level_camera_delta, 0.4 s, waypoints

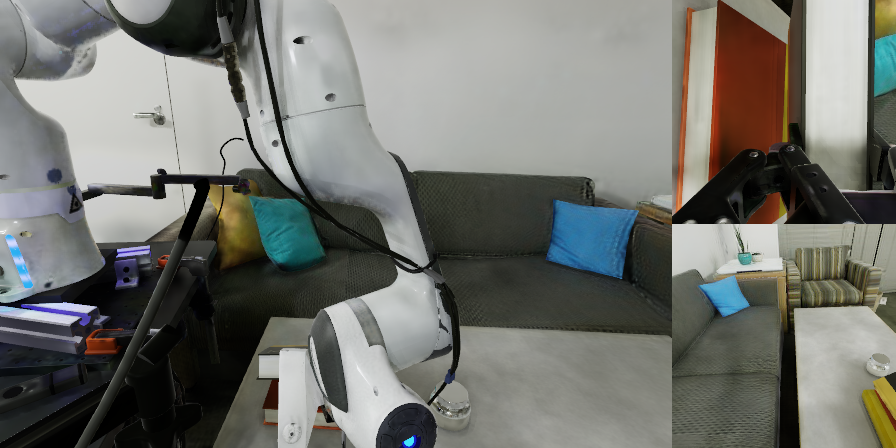R -26 470 568, -29 45 85, 1 -88 47, 46. Camera 617, 0 32 95, 100 0 0

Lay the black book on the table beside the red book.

R466475645493505500459
